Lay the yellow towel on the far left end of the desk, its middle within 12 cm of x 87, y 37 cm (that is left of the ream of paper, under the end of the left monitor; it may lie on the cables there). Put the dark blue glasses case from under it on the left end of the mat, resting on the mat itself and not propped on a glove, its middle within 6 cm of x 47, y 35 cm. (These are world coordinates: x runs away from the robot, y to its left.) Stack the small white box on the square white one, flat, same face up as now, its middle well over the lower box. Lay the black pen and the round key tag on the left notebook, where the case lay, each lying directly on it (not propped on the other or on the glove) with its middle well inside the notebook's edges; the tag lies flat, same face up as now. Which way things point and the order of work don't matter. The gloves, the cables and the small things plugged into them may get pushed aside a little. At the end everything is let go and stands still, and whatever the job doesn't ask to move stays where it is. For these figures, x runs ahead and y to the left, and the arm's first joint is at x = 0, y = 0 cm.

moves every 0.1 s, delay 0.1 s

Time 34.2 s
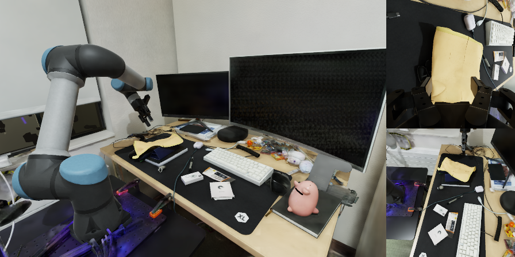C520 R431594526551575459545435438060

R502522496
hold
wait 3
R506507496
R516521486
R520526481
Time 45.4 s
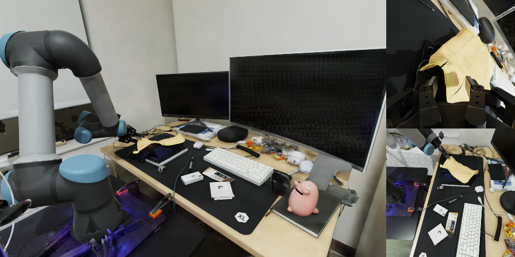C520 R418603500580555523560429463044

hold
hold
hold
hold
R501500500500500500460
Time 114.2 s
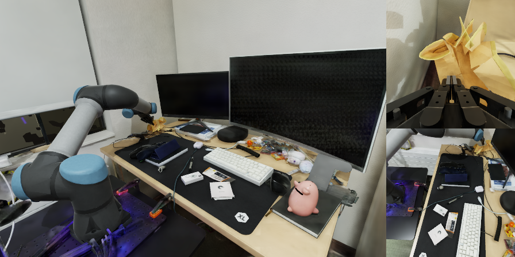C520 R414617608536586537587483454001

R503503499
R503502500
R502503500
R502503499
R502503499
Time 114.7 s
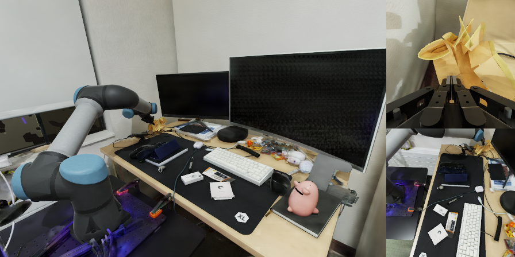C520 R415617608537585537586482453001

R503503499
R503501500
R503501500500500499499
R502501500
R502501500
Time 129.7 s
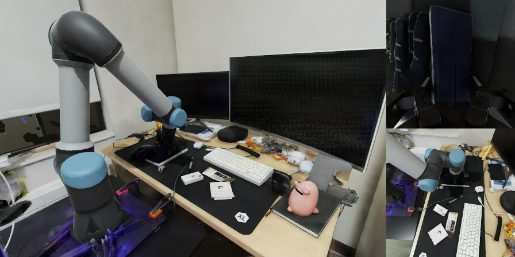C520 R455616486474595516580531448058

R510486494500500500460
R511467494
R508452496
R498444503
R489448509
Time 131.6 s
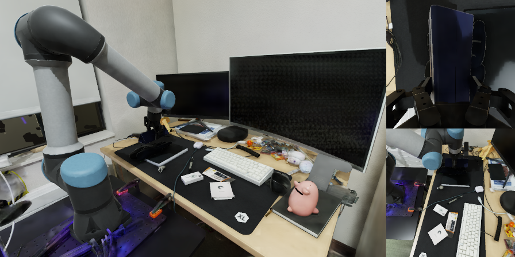C520 R435599501478596518574529440058

R424521525500510501490
R427519519500509502490
R435516513501507501490
R448513507501505501490
R467509503500503501490
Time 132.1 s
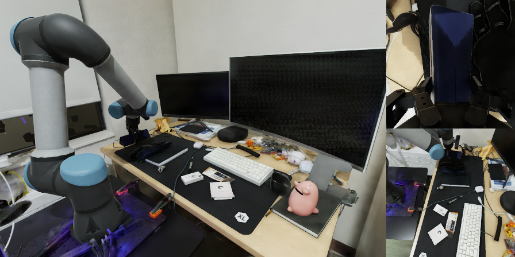C520 R403607512480595523565530431058

R485505500
R496502499
hold
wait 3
R500514500
R500538501
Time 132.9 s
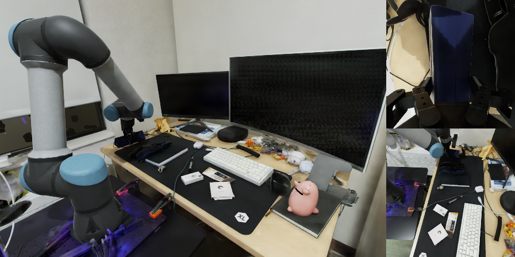C520 R397608512479595523564531429058

R500548500
R500532499
R500510499
hold
hold
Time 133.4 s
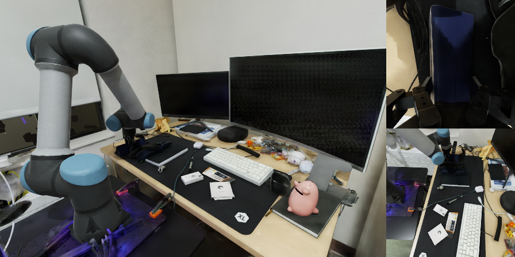C520 R397621512479595523564531429058

hold
R500498500500500500514
R500496500500500500512
R500481500500500500512
R500466501501500500507
R500456501
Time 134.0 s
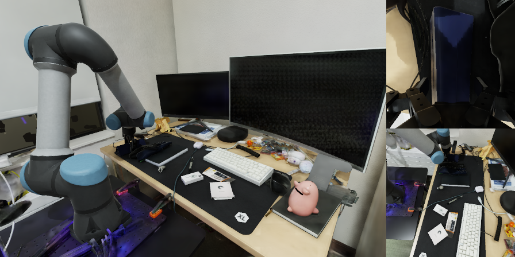C520 R397618512479595522564531429070

R500456501
R512454490
R523451480
R521467482
R509485493
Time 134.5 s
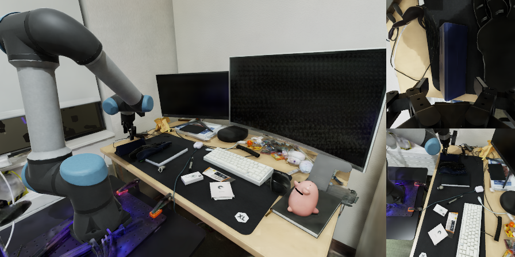C520 R402598507479595523564531429070

hold
hold
R511502495499501499500
R539508479498502495500
R573516454495503491500
R597523428492503488500
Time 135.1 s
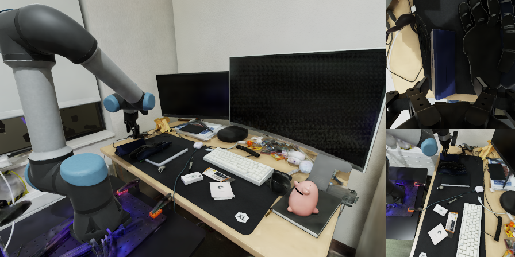C520 R411598502483596522564528428070

R601527407489503488500
R589528395488503489500
R568526396487503492500
R544522412489502495500
R524514442492501498500
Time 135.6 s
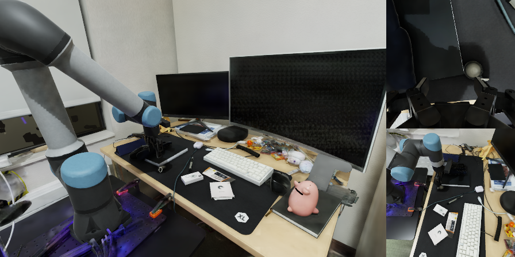C520 R449610460499600505563505422070

R509507473496500499500
R503501493
hold
hold
hold
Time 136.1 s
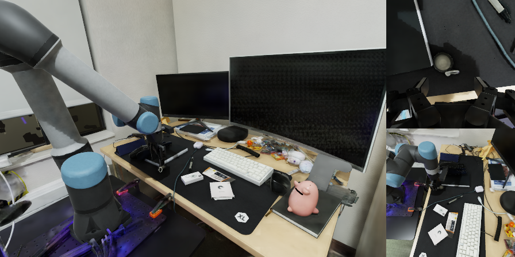C520 R453612449500600500563500422070

R500501500500500500466
R500502500500500500466
R500502500500500500468
R500501500500500500482
hold
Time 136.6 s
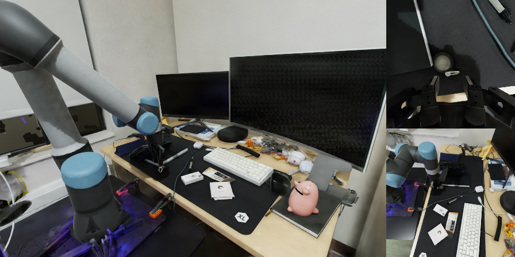C520 R453613449500600500563500422038

hold
hold
R501509500500498500500
R503524501500494500500
R504530501500492500500
R503520501500495501500
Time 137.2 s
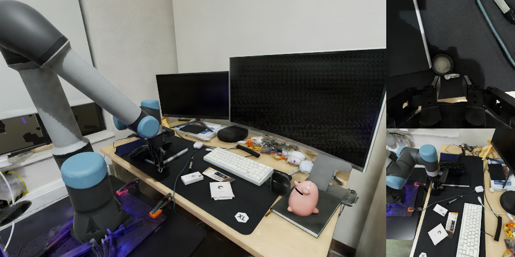C520 R453617449500600500566500425036

R501506500
hold
hold
hold
R500499501500500500464
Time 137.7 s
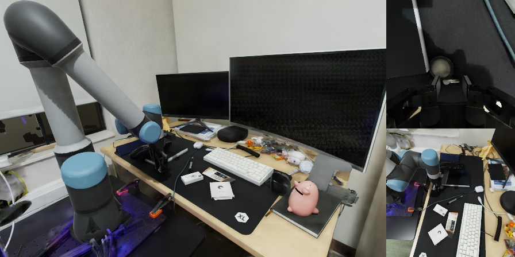C520 R454621449500600500568500427036

R500498501500500500464
R500488500500500499466
R500479500500500500479
R499465508501500500479
R497458516501500500479
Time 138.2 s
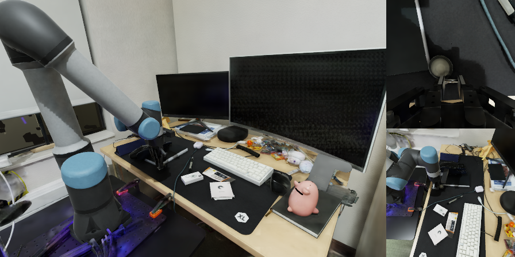C520 R454616449500600499568500426021

R494455525
R493456530
R495473522
R498487510
hold
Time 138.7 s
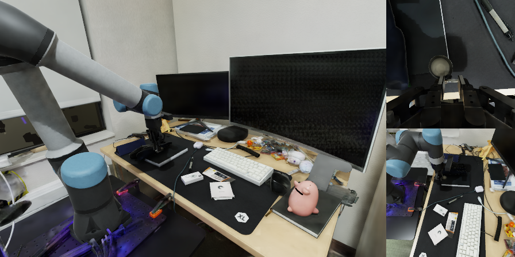C520 R452600459500600500568500426021

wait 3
R498509508
R493531524
R485552537
R484550533
R489528516
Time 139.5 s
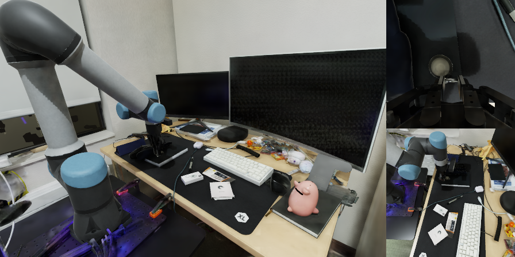C520 R450608466500600501568500426021

R497508504
hold
hold
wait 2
R500499500499500500514
R500498500499500500508
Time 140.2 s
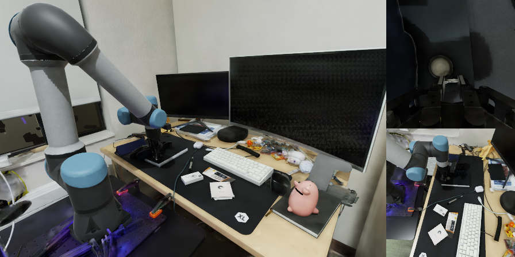C520 R447615470500600500568500426021

R500484500500500500508
R500471500
R511462499501491500500
R523464498500483500500
R520477498500485500500
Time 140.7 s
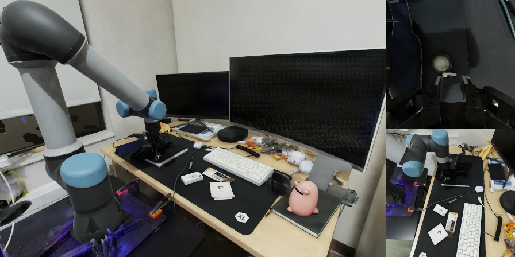C520 R449606470500600500572500431029

R509489500500494500500
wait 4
R502500500
R508502499500497500500
R517505497500493500500
R526508496500489500500
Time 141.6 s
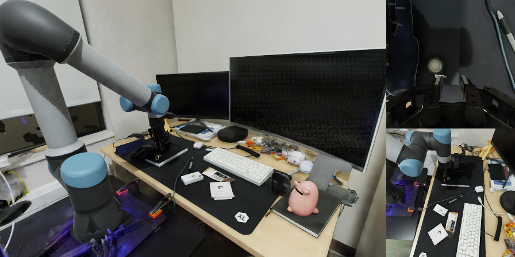C520 R454602469500600500579500439029

R533509494500487500500
R538511492500485500500
R541513489500484500500
R543514487500483500500
R543514485500483500500
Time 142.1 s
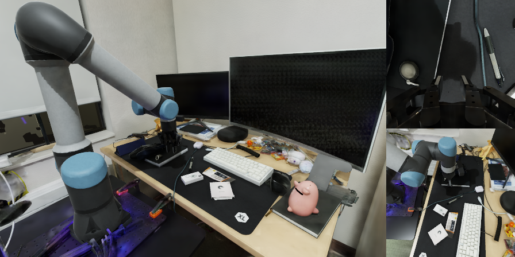C520 R469607465500600500591500458029

R542514483500483500500
R539514483500484500500
R535512483500485500500
R530510485500487499500
R523508487500490499500
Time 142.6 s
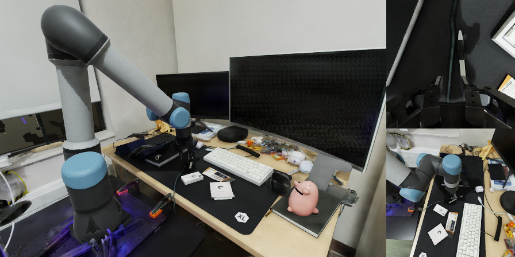C520 R486613458500600500598500482029

R514506492500494500500
R506503496
R502501499
hold
hold
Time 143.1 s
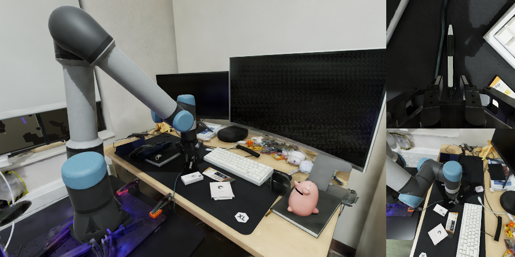C520 R491614455500600500599500489029

hold
R501509503
R503524510
R503530512500501500500
R501520508
R500506502
R499501501
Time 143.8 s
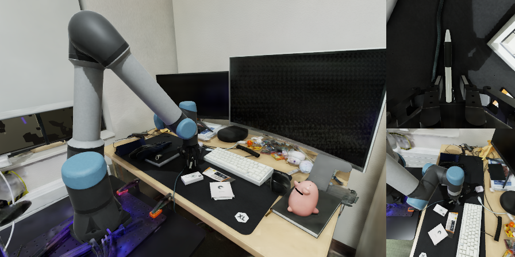C520 R492622458500600500599500488029

hold
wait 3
R500499500500500500471
R500498500500500500471
R500488500500500500473
R500478500500500500488
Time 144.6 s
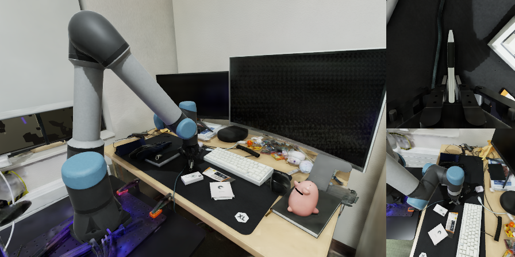C520 R492622458499600500599500488011

R496464507500508499490
R492458515500517499490
R486455525501523499490
R483456530501523500490
R488472521500515500490
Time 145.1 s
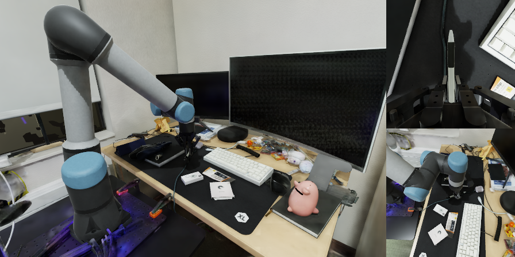C520 R488606464500600500595500469010

R495487510500507500490
hold
hold
hold
hold
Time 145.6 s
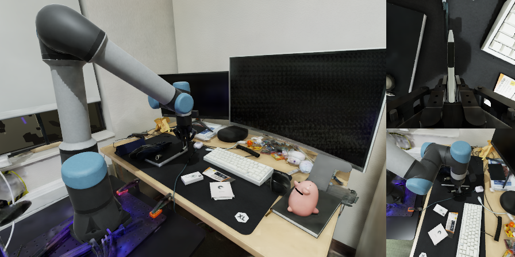C520 R486601468500600500592500460010

R497503505
R487512520500504500490
R472523538500509500490
R459533550500513500490
R453536551500513500490
R455534544500512500490
R467524530500508500490
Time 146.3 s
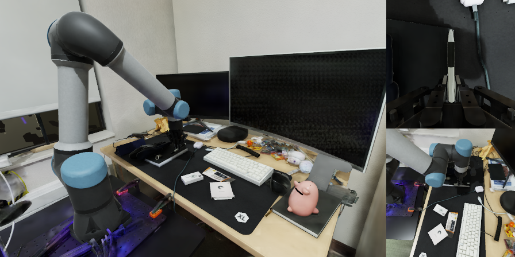C520 R472613486500600500585500447010

R483512514500504500490
R496503504
hold
hold
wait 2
R500499500500500500540
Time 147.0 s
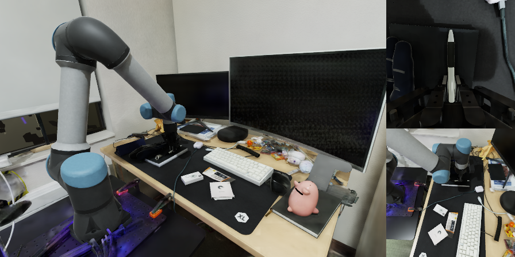C520 R465617491500600500582500442010

R500498500500500500540
R500485500500500500540
R500471500500500500540
R505462490500508500531
R509463480500517500519
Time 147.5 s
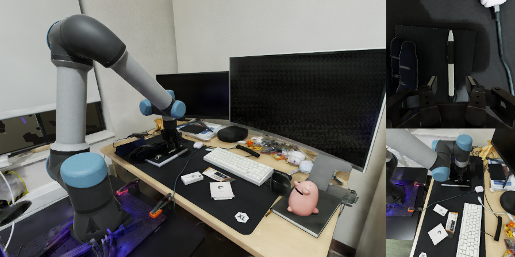C520 R465611491500600500581500442051

R508477482500515500507
R503489492500507500500
hold
hold
R507501492500501500500
R523505472500505500500
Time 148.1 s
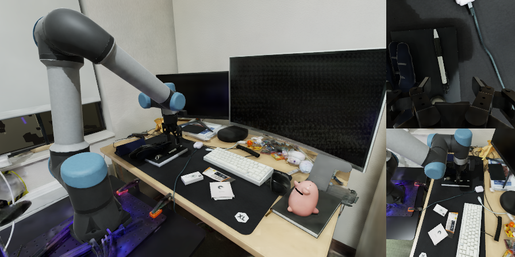C520 R468604486500600500572500431064

R542510445500511500500
R553514419500516500500
R552516403500519500500
R543517398500519500500
R529516405500518500500
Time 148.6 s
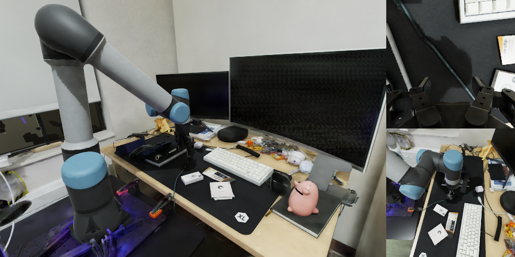C520 R486609456500600500557500418064

R517514423500515500500
R507509450500510500500
R502505477500505499500
R500501494
hold
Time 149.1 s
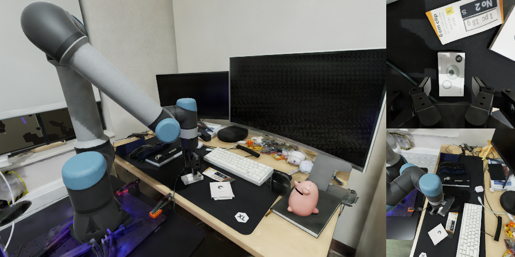C520 R492614430500600500541500409064

hold
hold
R500509500
R502525500
R502532501
R501522500
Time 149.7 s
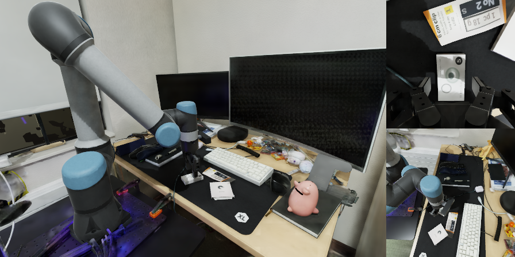C520 R493618430501600500541500409064

R499507500
hold
hold
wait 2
R500501500500500501460
R500501500500500501460
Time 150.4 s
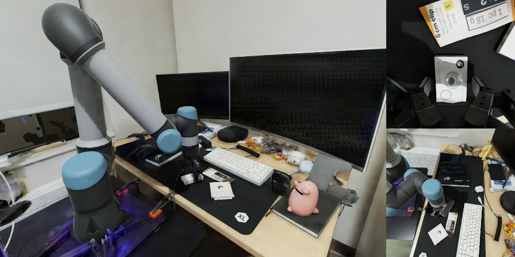C520 R493622430500600500541500409064

R500499500500500500460
R500497500500500500460
R500489500500500500460
R500481500500500500460
R507469496500500500460
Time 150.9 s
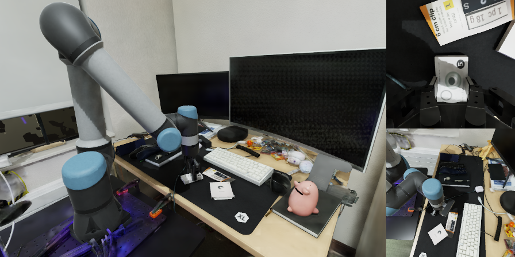C520 R492620430500600500541500409040

R514462491
R513472492
R506487497
hold
hold
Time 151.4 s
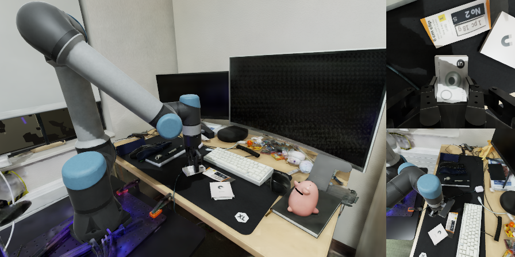C520 R495610428499600500541500409040

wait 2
R519500490
R556502464
R588505436
R580506435
R543504462
R511501489
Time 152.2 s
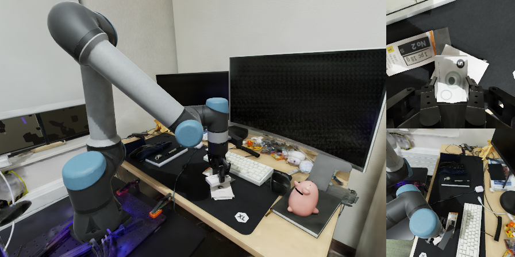C520 R521611409499600500541500409040

R501500500
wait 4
R500507500
R500521500
R500527500
R499518500
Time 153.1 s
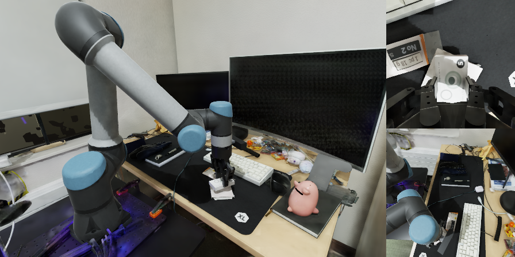C520 R522615407500600500541500409040

R499506500
hold
hold
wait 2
R499500500500500500530
R499499500500500500530
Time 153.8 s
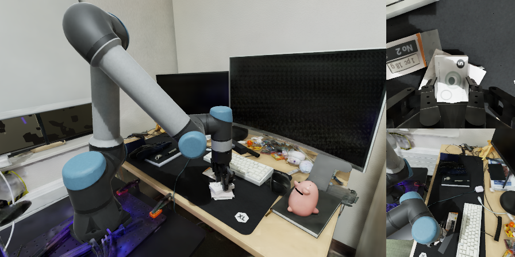C520 R522618407500600500541500409040

R499485500500500500530
R500471500500500500522
R501461500500500499511
R501462500
R501464500
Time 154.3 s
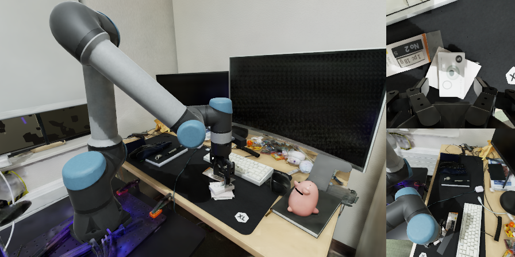C520 R522609407500600500541500409070

R501464500
R501476500
R501488500
R501498500
R502499500
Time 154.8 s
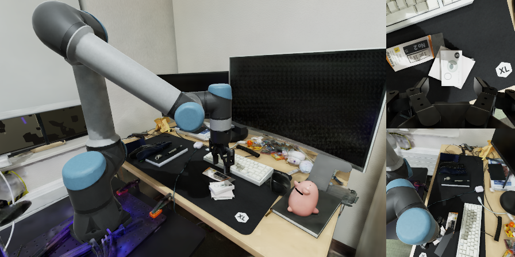C520 R522599407500600500541500409070

R501499500
R501499500
hold
hold
hold
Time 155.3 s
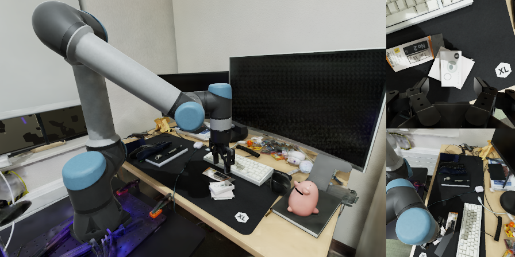C520 R522598407500600500541500409070

hold
hold
hold
hold
hold
